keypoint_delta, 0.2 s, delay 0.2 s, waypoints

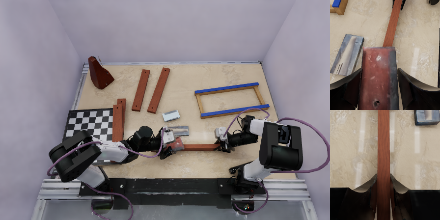R 214 932 337, -83 55 1, -1 -3 100, 20. L 8 900 337, 88 41 24, 25 3 -97, 63. Camera 963, -3 86 51, 100 3 0

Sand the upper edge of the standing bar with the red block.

R500500500500499520500500480 L427508485477518560488522478
